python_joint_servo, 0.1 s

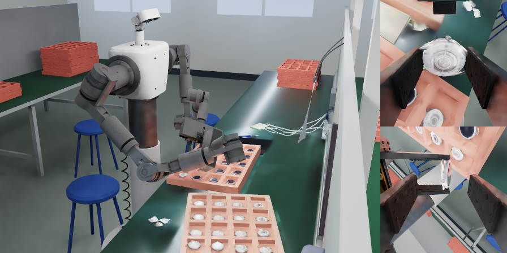R joints 145 -78 -112 -63 89 129 32, 340 -172 167, -60 56 -57, 1 -71 -71, 52. L joints -101 -109 157 -112 -15 90 -23, 308 -139 138, 3 -70 -71, -80 -44 40, 41. Camera 851 -1681 888, -32 88 -34, 94 34 0
right.servo_j([2.525, -1.353, -1.950, -1.095, 1.556, 2.257, 0.552])
right.gripper.move(0.052)
left.servo_j([-1.759, -1.907, 2.747, -1.953, -0.267, 1.573, -0.408])
left.gripper.move(0.041)

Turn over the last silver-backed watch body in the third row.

right.servo_j([2.457, -1.370, -1.968, -1.156, 1.530, 2.210, 0.553])
right.gripper.move(0.051)
left.servo_j([-1.760, -1.910, 2.750, -1.953, -0.264, 1.572, -0.408])
left.gripper.move(0.034)
